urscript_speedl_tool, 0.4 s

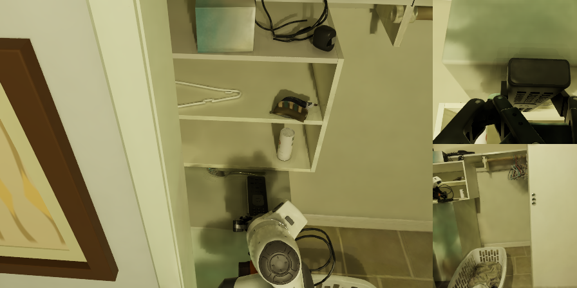R 98 811 578, 0 66 75, -100 -2 2, 52. Camera 1643, -1 69 73, 100 1 0

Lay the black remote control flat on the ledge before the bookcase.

speedl(in_tool([0.023, 0.001, 0.008, 0.01, 0.01, -0.01]), a=5)
rq_move(220)
